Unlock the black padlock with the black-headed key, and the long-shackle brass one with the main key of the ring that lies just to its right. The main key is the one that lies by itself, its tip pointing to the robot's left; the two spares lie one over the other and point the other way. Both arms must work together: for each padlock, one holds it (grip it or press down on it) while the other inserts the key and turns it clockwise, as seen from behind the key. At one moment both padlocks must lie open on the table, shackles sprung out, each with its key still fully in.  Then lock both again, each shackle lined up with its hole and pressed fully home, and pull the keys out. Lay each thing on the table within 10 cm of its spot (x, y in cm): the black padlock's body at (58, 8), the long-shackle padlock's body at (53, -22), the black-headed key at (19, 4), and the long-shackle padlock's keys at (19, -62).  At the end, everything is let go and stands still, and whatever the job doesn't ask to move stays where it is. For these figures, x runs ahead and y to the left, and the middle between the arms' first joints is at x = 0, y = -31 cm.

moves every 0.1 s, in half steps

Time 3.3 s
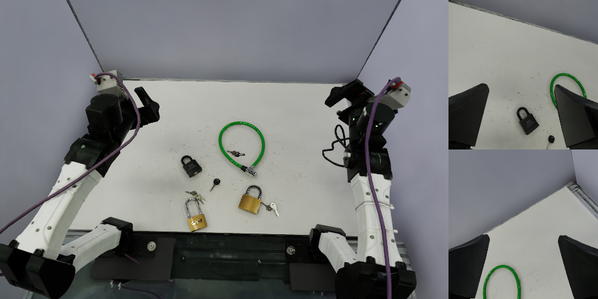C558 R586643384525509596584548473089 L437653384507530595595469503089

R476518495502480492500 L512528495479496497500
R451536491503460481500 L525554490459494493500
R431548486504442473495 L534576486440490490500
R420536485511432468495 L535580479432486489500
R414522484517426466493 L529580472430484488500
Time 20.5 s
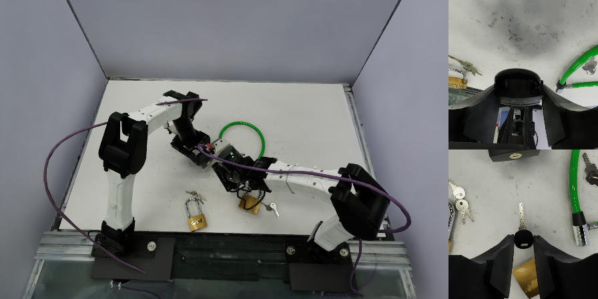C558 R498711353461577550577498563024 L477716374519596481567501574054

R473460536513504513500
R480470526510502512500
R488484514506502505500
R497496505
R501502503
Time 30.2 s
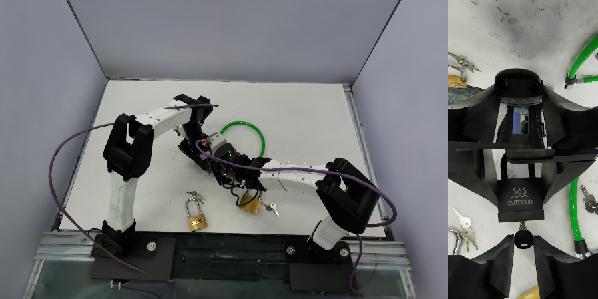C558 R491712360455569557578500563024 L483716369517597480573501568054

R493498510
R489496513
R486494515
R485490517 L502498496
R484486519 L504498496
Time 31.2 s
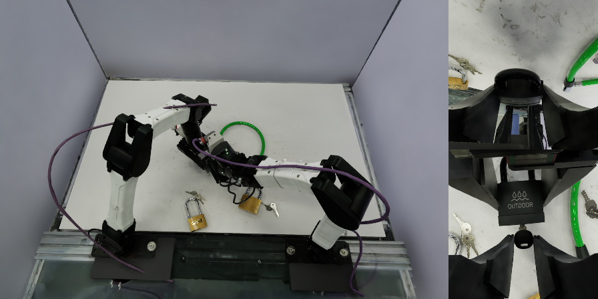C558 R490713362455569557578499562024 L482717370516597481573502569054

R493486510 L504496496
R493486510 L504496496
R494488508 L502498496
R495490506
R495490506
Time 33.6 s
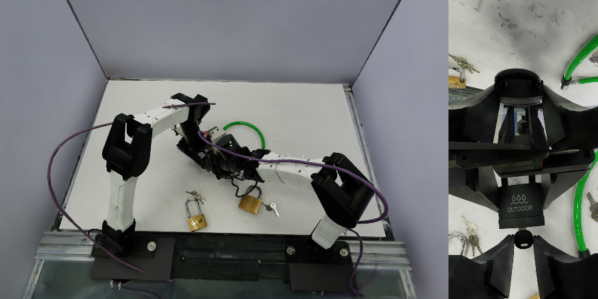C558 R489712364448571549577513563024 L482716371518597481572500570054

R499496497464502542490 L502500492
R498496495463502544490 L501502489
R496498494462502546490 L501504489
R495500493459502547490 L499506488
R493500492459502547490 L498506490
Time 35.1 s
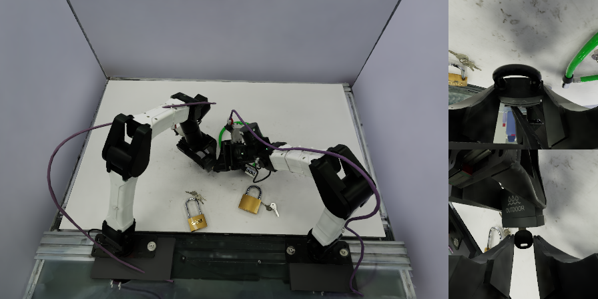C558 R490711363423559524563562547024 L482715370517596480572501569054

R495500502499502506490 L503508499
R496500503 L503508499
L503508499
L504508500
L504508500
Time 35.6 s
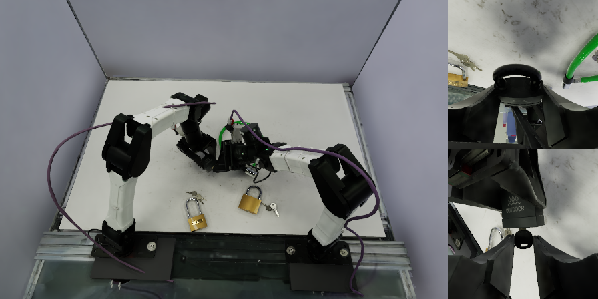C558 R490712363422558524562563547024 L482715370517597480572502569054

L505508498
R503502495 L504508500
R508506488 L504508500
R511506487499502502507 L505506498
R511506487 L505506498
R511504487498500499515 L504504500
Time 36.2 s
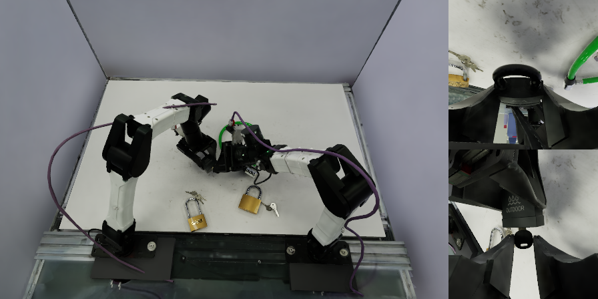C558 R489712363421556525560564547025 L482716369516597480573502569054

R512502488499500497515 L505504503
R514504485497500496512 L504502504
R518516478493500492500 L501500512
R533510461493500492500 L450504506504490497490
R551504443493500492500 L399506501504480497490
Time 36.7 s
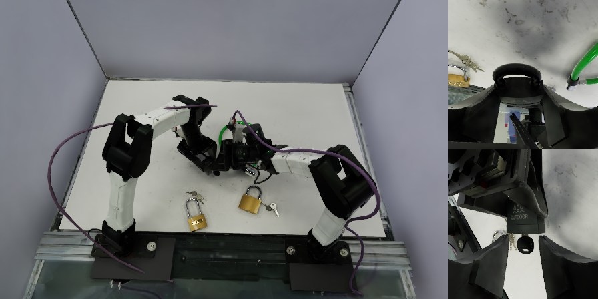C558 R490709364419552528558565549038 L480718366516596477572505569054

R560504429505496480500 L352506496504472497490
R563518417513488464500 L332490520514466498490
R555546416519482447500 L335486536523468498490
R554574413522478433500 L338494534525472499490
R557594412522478424500 L336504524521474503490
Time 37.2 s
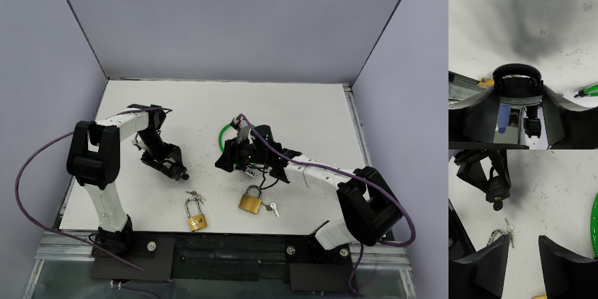C558 R493697361421547539559544567038 L450718362524594477555506583054

R563600417524480420500 L330510519517476506490
R569598425527480418500 L325508516516476508490
R572594431530480417500 L319510513517478511490
R570594439515486429500 L340520508516484512490
R571594446501492440500 L361532505513490513490
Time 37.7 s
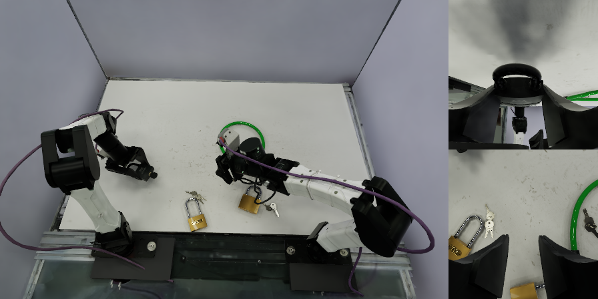C558 R494698356430553548560507580038 L421720361530594486537502593054

R568594453488498452500 L397544505511500514490
R562592451483498458500 L419554507506504514490
R559588449479498461500 L437558505505504513490
R555586447477496464500 L445558504502502514490
R550578449478496467500 L451546505502500514490
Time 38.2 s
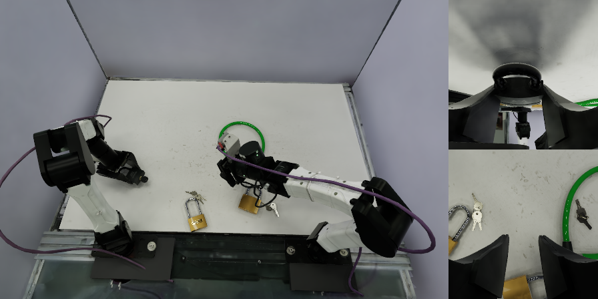C558 R497703356435558549561500579038 L413726361530595488538500593054

R541562453480496472500 L458536508502500514490
R533546465484498479500 L461528507502498514490
R527532473486498484500 L462524504502498514490
R523526480488500488500 L462520504500498513490
R517522484489500490500 L464520505500496513490
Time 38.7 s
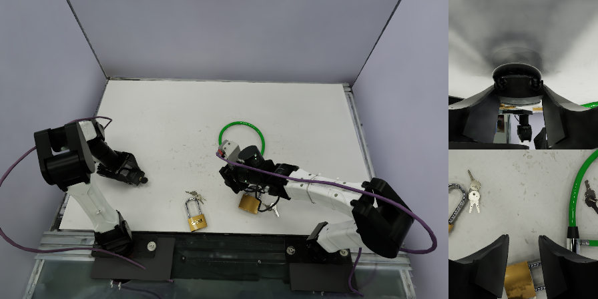C558 R501708351440566545560499580038 L413728361530595489539499592054

R512516490492500494500 L464518505500496513490
R505508494495500497500 L464518505500496513490
R501504498 L467516504499496511490
L477510502498498508490
L487504503
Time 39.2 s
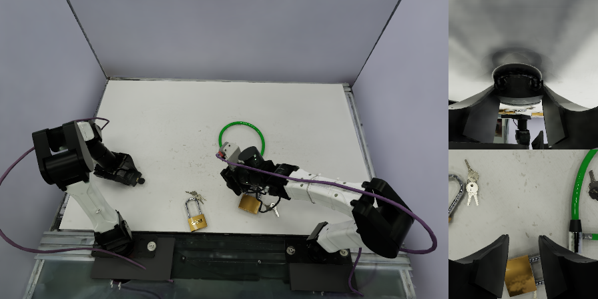C558 R502709350442569543560500580038 L409730361526596489537500593054

L494502504
L494502504
L494502504
L496502504
L496502503
L496502503
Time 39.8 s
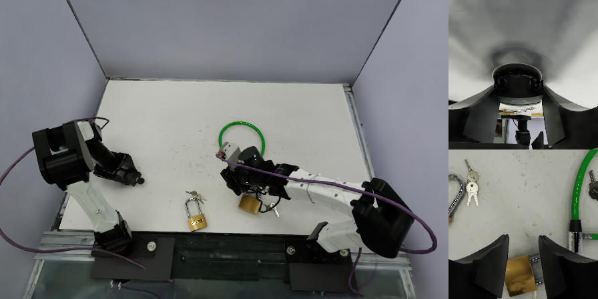C558 R502709350442569543560500580038 L409730362526596489537501593054

hold
hold
hold
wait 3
L499500502
L499500502502500501507
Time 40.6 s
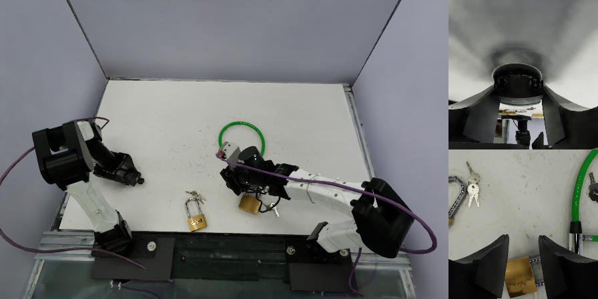C558 R502709350441568543559500580038 L409730362525596489537501593054

hold
L499498502502500501522
L499498502502500501522
L504460500501500498518
L506424501
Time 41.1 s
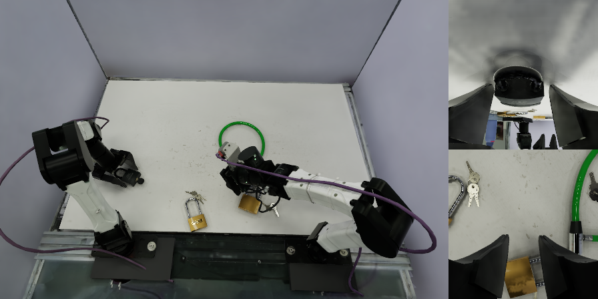C558 R502709350441568543559500580038 L407730362523597489538501592075

L533402483501508498500
L564390460500518496500
L608412422496532494500
L640444397493544492500
L653472375487548491505
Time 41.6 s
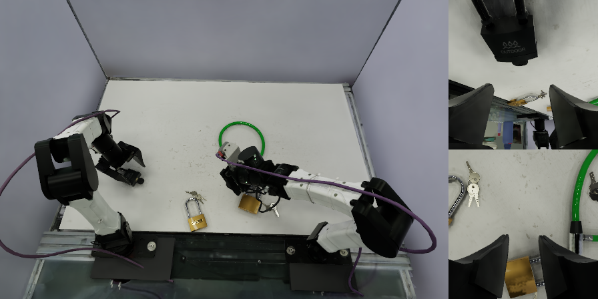C558 R502709350441568543559500580038 L420717356518598489556499583076

L649482375487548491505
L644482386490544493505
L642482389492540494500
L644484388490538493500
L643486388490536493500
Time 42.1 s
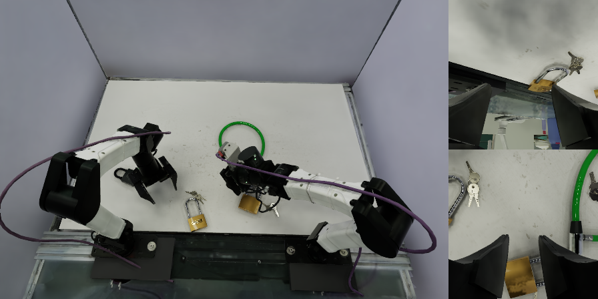C558 R502709350441568543559500580038 L448716337511598481584501555081

L639486390490534493500
L638486392490534493500
L612504413492524494500
L594522437491514496500
L555522465491500496500
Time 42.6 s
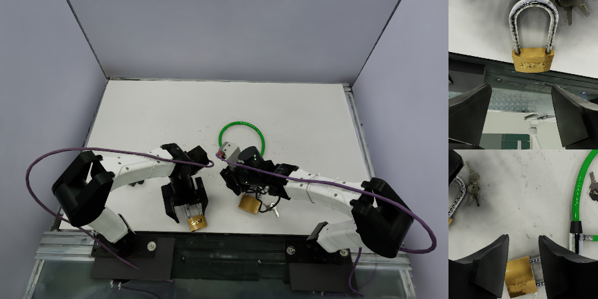C558 R502709350441568543559500580038 L470719320505597478596502529081

L531510482491492496500
L517494488492492494500
L509490487491492496500
L505488485491494496500
L504488482490494497500
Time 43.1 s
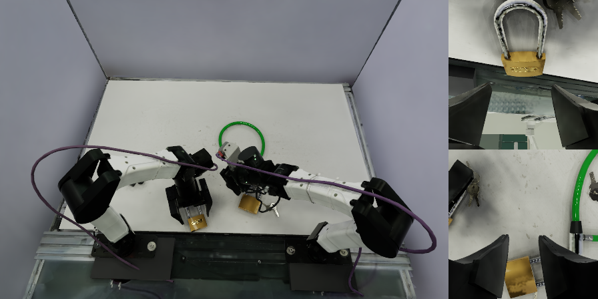C558 R502709350441568543559500580038 L473720320506597478595501531081

L504490484490496497500
L500490487494498499500
L498492490
L495494493
L497496496
